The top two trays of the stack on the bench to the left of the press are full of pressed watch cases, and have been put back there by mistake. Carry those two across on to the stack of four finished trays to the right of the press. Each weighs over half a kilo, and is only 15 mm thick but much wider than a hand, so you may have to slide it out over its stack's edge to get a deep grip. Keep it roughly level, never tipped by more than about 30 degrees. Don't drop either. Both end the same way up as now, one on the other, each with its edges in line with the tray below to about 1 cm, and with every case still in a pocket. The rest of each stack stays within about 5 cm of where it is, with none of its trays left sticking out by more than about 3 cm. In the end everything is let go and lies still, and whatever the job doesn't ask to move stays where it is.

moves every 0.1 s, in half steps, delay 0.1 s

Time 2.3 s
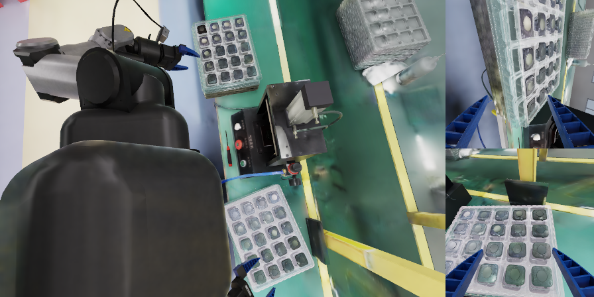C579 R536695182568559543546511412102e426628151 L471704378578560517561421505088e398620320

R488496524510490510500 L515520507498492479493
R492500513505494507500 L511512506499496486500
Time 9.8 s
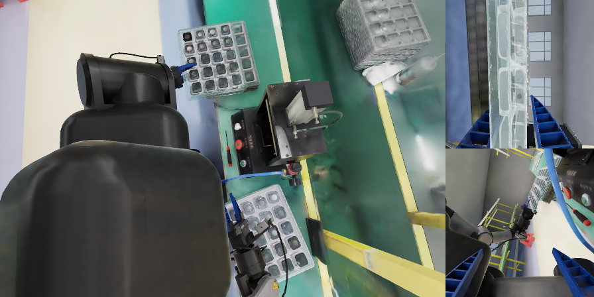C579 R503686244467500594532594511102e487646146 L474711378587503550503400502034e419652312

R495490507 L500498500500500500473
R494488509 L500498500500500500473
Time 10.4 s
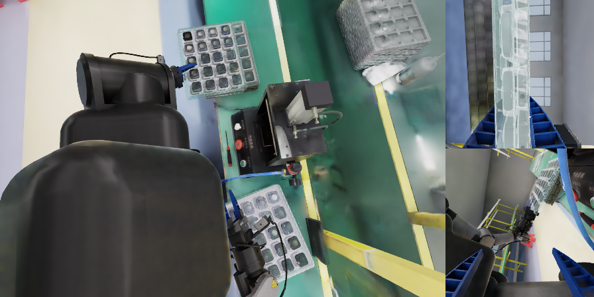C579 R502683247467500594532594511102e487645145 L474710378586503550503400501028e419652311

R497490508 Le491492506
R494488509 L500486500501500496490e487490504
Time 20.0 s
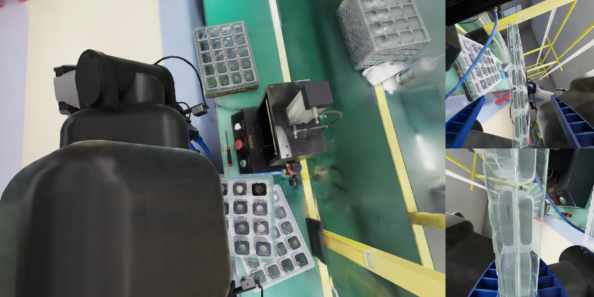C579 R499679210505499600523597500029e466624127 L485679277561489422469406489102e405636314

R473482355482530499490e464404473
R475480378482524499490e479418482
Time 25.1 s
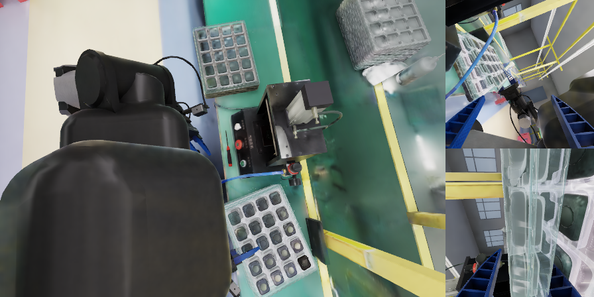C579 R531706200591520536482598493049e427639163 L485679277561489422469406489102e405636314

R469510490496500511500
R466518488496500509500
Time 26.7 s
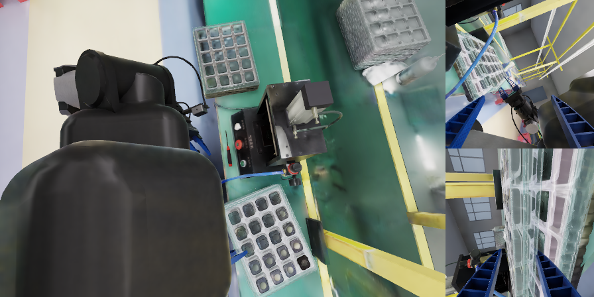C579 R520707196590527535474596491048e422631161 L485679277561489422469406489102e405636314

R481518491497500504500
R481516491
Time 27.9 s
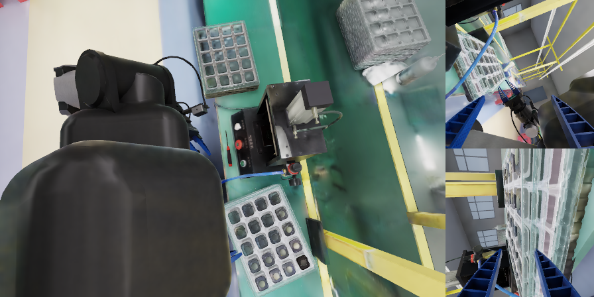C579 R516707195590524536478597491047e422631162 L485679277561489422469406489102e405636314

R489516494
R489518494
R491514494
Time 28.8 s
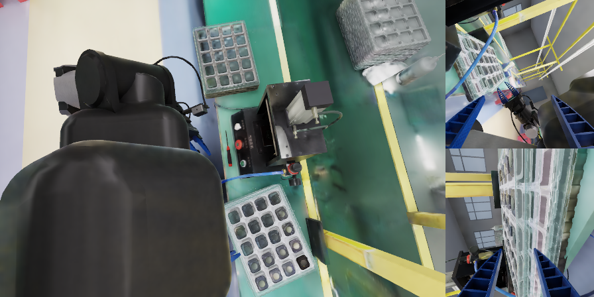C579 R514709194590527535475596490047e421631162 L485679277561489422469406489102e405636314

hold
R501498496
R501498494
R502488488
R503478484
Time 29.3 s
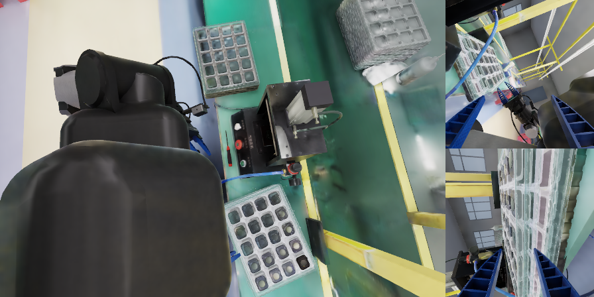C579 R514709193590527536475596490047e421631161 L485679277561489422469406489102e405636314

R503478484
R507486495
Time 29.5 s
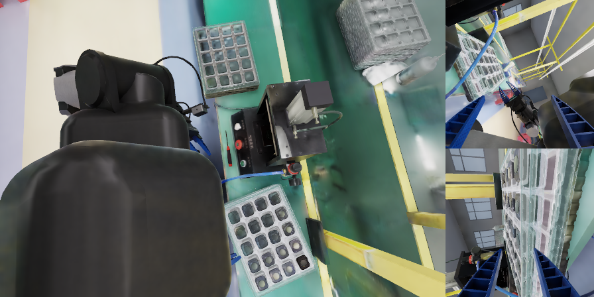C579 R514707192590527536475596490047e421629160 L485679277561489422469406489102e405636314

R511492506
R512496514
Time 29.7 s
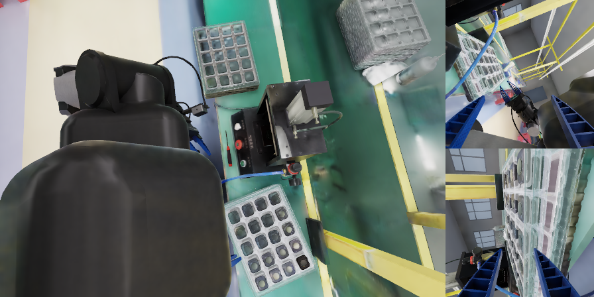C579 R515706192590527535475596490047e421629160 L485679277561489422469406489102e405636314

R511498520
R510498524
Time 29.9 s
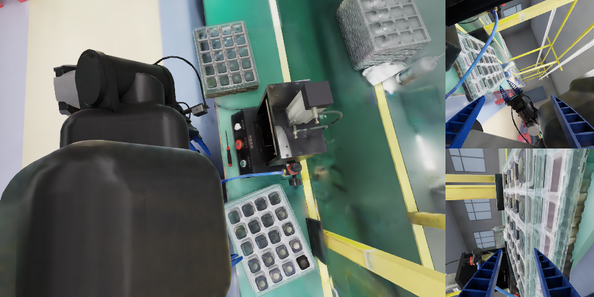C579 R516706193590527535475596490047e420629160 L485679277561489422469406489102e405636314

R512496526
R510496524
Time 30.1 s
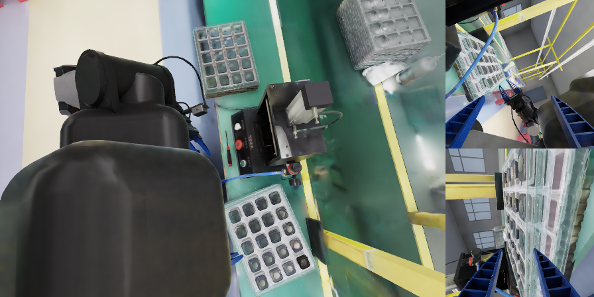C579 R517706194590527535475596490046e420629161 L485679277561489422469406489102e405636314

R507496517
R497492508
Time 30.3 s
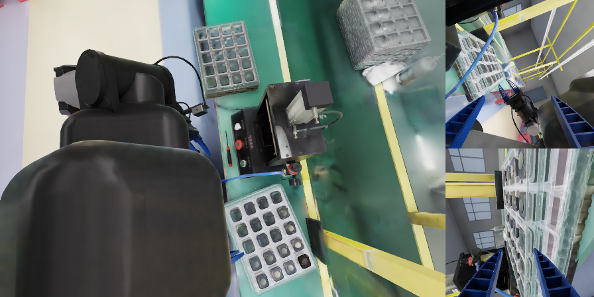C579 R517706195590527535475596490046e420630161 L485679277561489422469406489102e405636314

R487488504
R487490504
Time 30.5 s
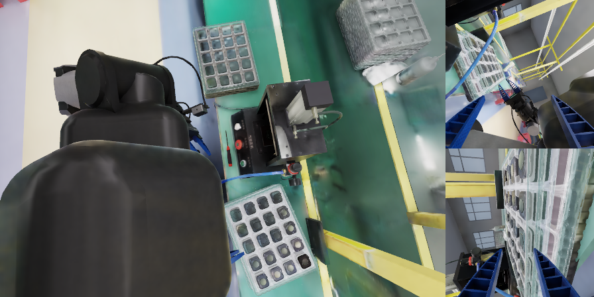C579 R517706196590527535475596490046e420629162 L485679277561489422469406489102e405636314

R488486500502500498528
R488476498502500498528
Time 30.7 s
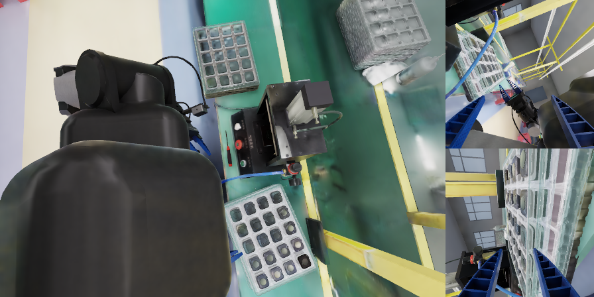C579 R516705196590527535475596490052e419628162 L485679277561489422469406489102e405636314

R486472498500500500516
R492480497
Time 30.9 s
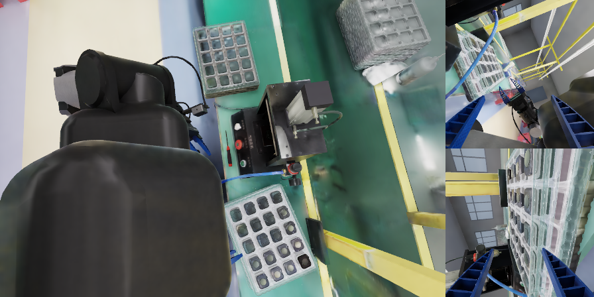C579 R514702196590526535476597491072e418626161 L485679277561489422469406489102e405636314

R493480495500500500529
R491476494500500498529
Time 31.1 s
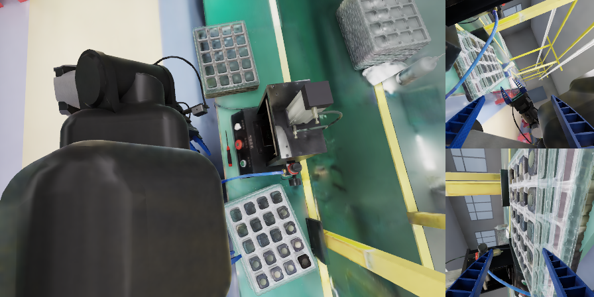C579 R513700195590526535476596491079e417624161 L485679277561489422469406489102e405636314

R489472494500500500517
R492480497
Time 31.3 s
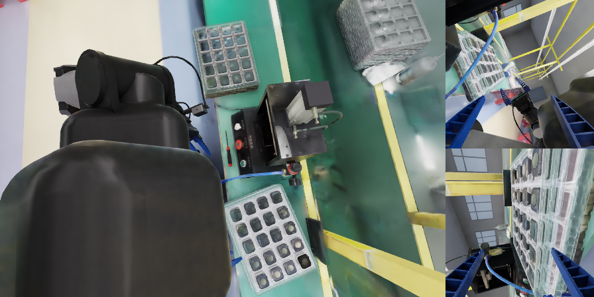C579 R512698195590526535476597490101e416622161 L485679277561489422469406489102e405636314

R496490497
hold
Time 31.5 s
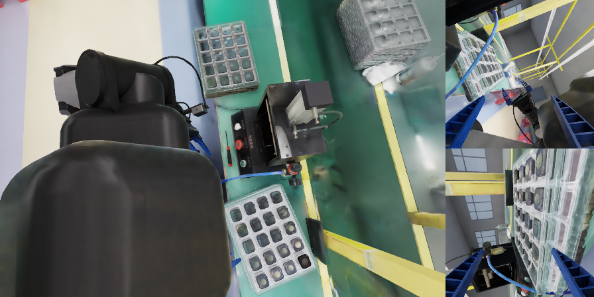C579 R511696195590526535476596490102e415620161 L485679277561489422469406489102e405636314

hold
hold
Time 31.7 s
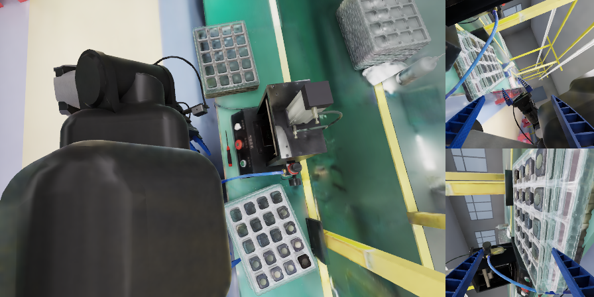C579 R511696195590526535475596490102e415620161 L485679277561489422469406489102e405636314

hold
hold
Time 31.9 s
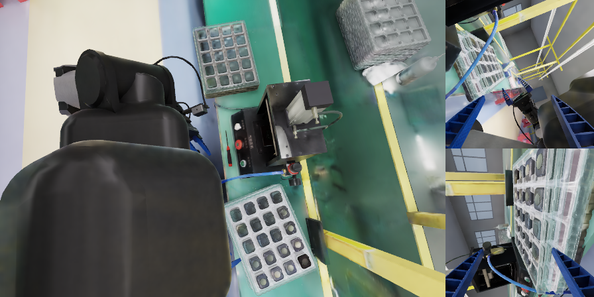C579 R511696195590526535476596490102e415620160 L485679277561489422469406489102e405636314

hold
hold
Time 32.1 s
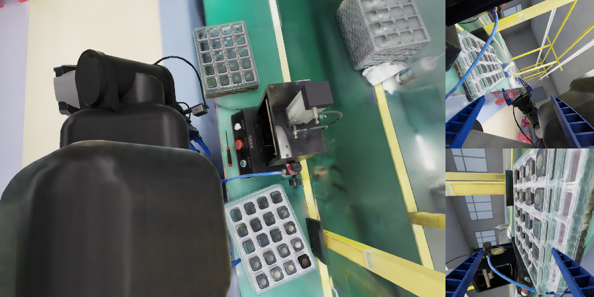C579 R511696195590526535476596490102e415620160 L485679277561489422469406489102e405636314

hold
hold
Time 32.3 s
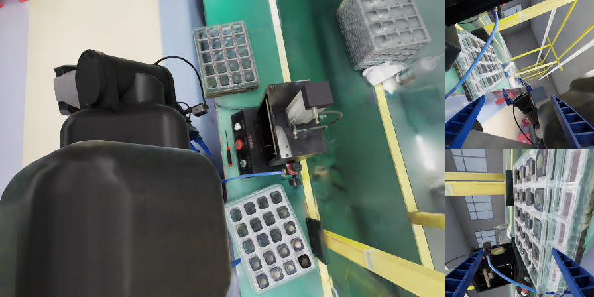C579 R511696195590526535476596490102e415620160 L485679277561489422469406489102e405636314

hold
hold
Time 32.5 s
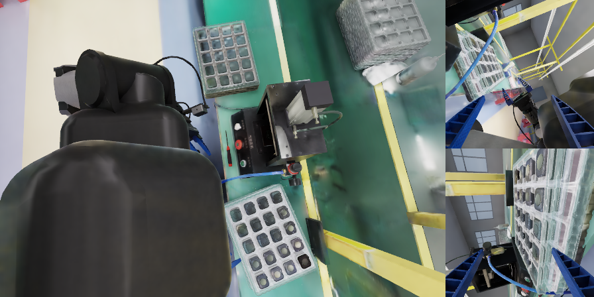C579 R511696195590526535476596490102e415620160 L485679277561489422469406489102e405636314

hold
hold
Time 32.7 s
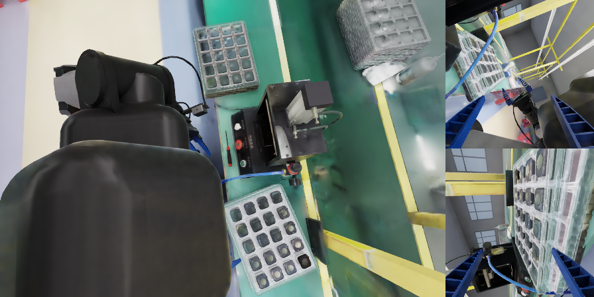C579 R511696195590526535476596490102e415620160 L485679277561489422469406489102e405636314

done
